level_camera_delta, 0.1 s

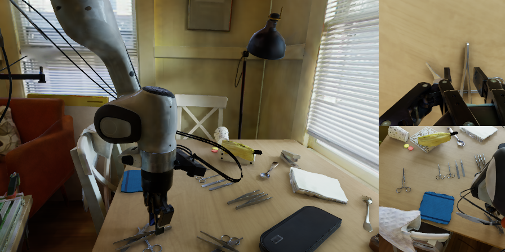R -72 408 511, -2 100 2, 52 3 -86, 31. Camera 432, 1 27 96, 100 -3 0

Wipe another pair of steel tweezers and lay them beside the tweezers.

R509514495498497497501
